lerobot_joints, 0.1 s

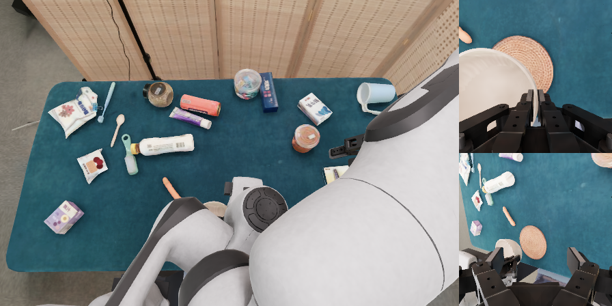R joints 87 49 -127 -136 59 66 -101, 372 -253 342, 0 63 -78, 0 -78 -63, 72. L joints 1 -31 -57 -156 -27 129 -76, 230 -22 168, 1 13 -99, 0 -99 -13, 5. Camera 173 -16 854, 36 3 -93, 7 -100 -1
{"right_j1.pos": 87.0, "right_j2.pos": 48.9, "right_j3.pos": -126.6, "right_j4.pos": -136.1, "right_j5.pos": 58.6, "right_j6.pos": 66.2, "right_j7.pos": -101.0, "right_grip.pos": 85, "left_j1.pos": 1.2, "left_j2.pos": -31.3, "left_j3.pos": -56.6, "left_j4.pos": -156.3, "left_j5.pos": -27.2, "left_j6.pos": 128.6, "left_j7.pos": -76.3, "left_grip.pos": 6}

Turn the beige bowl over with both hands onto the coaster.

{"right_j1.pos": 87.1, "right_j2.pos": 48.9, "right_j3.pos": -126.6, "right_j4.pos": -136.1, "right_j5.pos": 58.6, "right_j6.pos": 66.2, "right_j7.pos": -100.8, "right_grip.pos": 85, "left_j1.pos": -0.4, "left_j2.pos": -30.0, "left_j3.pos": -54.7, "left_j4.pos": -156.8, "left_j5.pos": -25.2, "left_j6.pos": 129.4, "left_j7.pos": -77.5, "left_grip.pos": 0}
